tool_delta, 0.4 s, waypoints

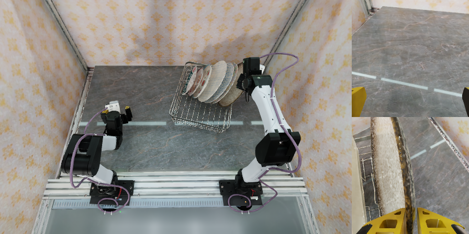R 353 730 585, 29 76 58, 88 2 -47, 8. L -299 884 532, -20 37 91, 98 0 22, 93. Camera 971, 1 87 49, 100 -2 0

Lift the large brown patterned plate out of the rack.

R516486494505500499492
